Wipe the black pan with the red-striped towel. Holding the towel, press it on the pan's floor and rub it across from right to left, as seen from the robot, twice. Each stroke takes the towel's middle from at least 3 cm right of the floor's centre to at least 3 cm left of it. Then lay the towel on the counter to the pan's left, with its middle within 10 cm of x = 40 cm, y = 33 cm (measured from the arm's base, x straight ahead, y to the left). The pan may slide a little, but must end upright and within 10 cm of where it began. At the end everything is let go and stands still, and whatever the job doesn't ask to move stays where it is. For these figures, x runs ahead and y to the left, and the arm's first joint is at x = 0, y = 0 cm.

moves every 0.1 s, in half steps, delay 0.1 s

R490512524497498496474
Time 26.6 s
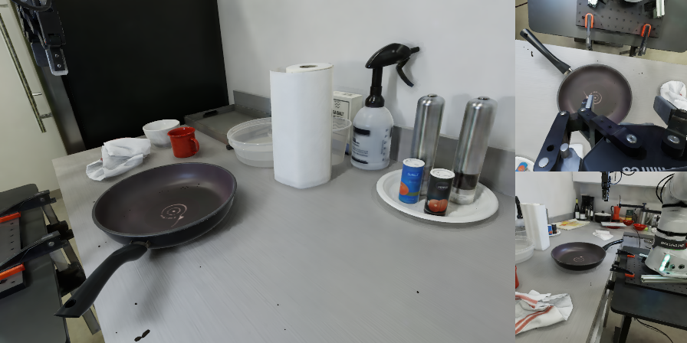C526 R413514381489599503431490572088e320418319

R483526548495496493474
R469546583491494487477
R458562610489494484486
R450576630488494480500
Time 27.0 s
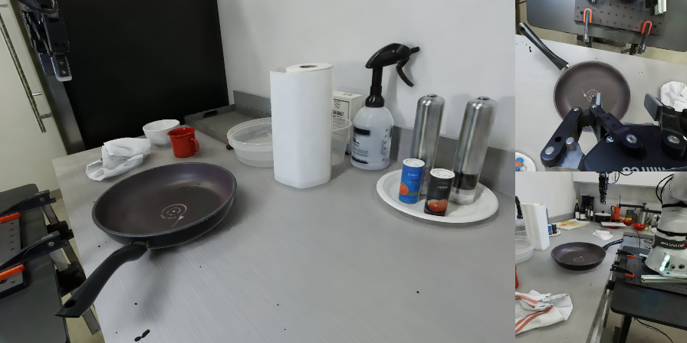C526 R411517388493600500429495570064e322417321

R445582639486494478500
R446584643486492478500
R446586645484492479500
R449586646483492477500
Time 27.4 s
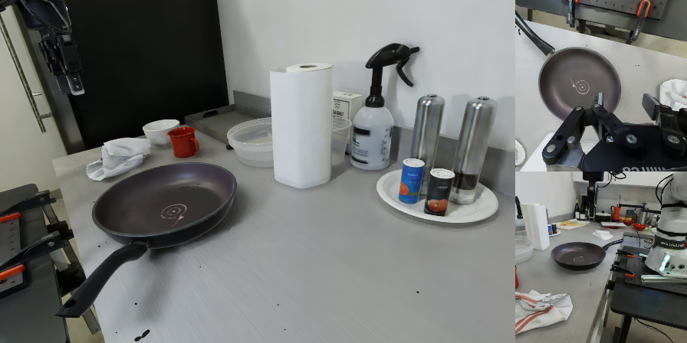C526 R402528408506600493425509566061e329413329

R455584649481490475500
R457582657481490475500
R456584663481490475500
R457586667481490477500
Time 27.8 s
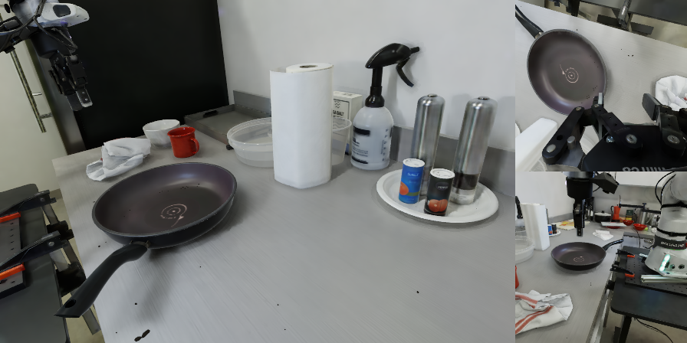C526 R394539427522596484424527559061e340410347

R457590669482492479500
R458592665482494483500
R457592667482496483500
R456592665482496483500
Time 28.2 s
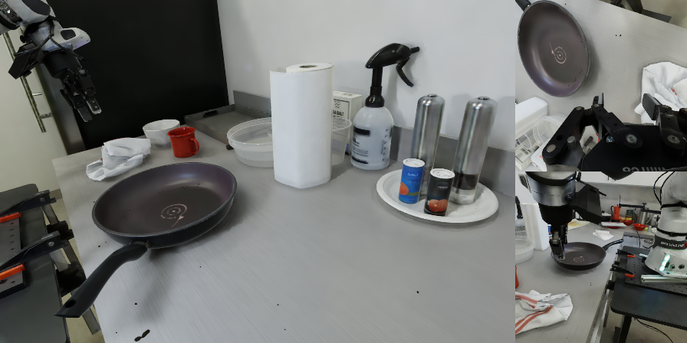C526 R386550449536591479424541551061e357414371

R454592664482498483500
R459586648485498485500
R467578635487500484500
R480562608490502488500
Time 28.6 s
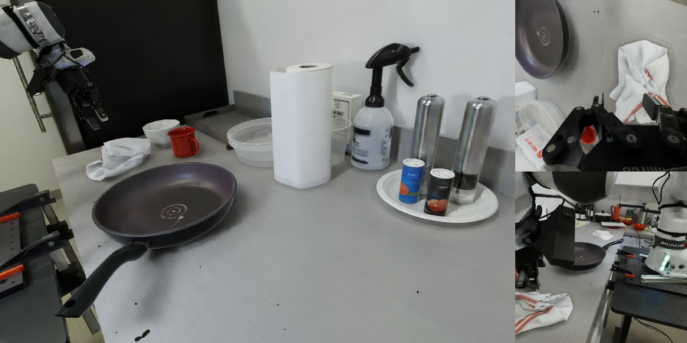C526 R377561470543587475426550545061e367428394

R490548585492502491500
R501528557495504495500
R508512533497504494500
R514502518497502494500
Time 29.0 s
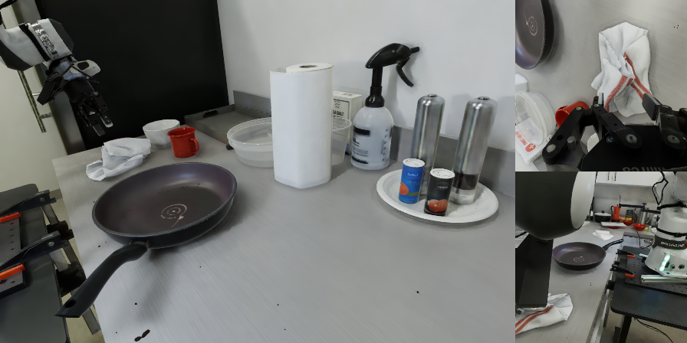C526 R374569482545585473427552543061e367439406

R512496510
R511496504
R509496502
R507498503
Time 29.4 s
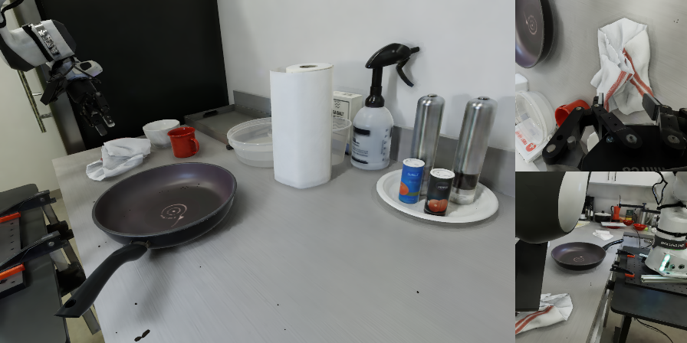C526 R374569483545585472428553544061e368441408

R504500501
hold
hold
hold
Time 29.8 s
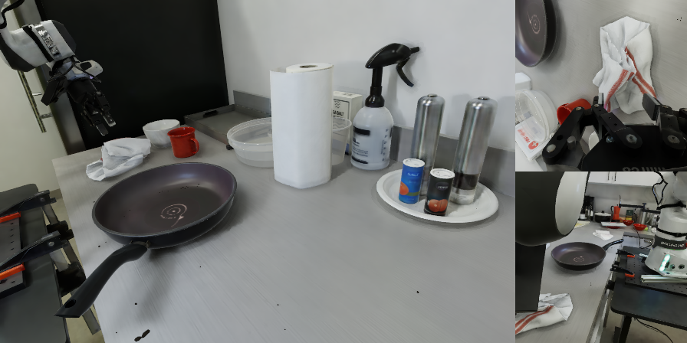C526 R375569483547584471428555543061e367442408

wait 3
R507510495
R516520489502498500500
R527538483502496502500
R532554476502494502500
R532562474503494504500
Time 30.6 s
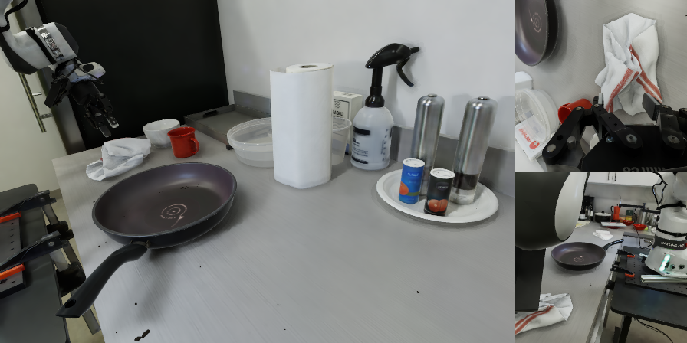C526 R378571482548583471429556542061e368443409

R529564472503494506500
R522554477503498506500
R515544481505498505500
R506528487505500505460
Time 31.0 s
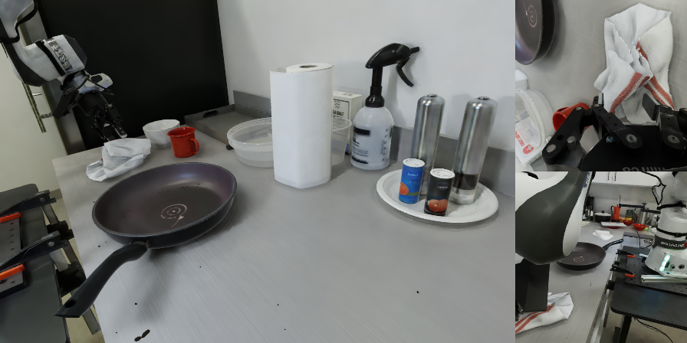C526 R383579480549582472428557540061e370445410

R499522486505500505460
R497520484503500506460
R495516487503500506460
R494514489505500505460
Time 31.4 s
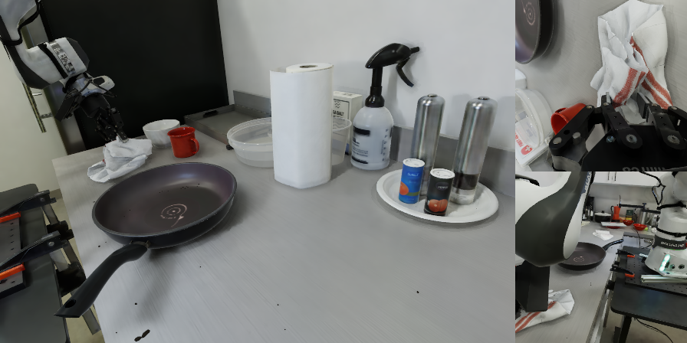C526 R384580480549582472428557540038e370446410

R493516487503502506464
R493516487503502506464
R493514487503502506464
R493514487503502506490
